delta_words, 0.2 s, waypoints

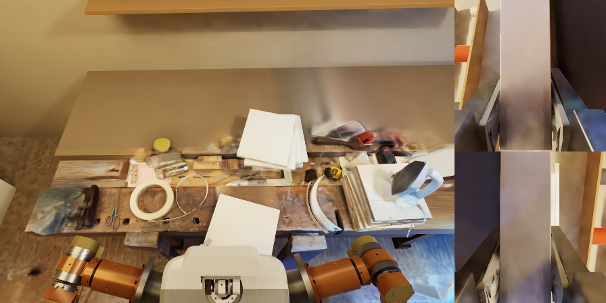R 137 1206 185, -13 1 99, 0 -100 1, 18. L -108 1207 259, 71 1 70, 0 100 -1, 18. Camera 1299, -2 85 52, 100 2 0

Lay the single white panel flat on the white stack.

R up 1 tipaway 1 close 18 L right 0 tipaway 1 close 18
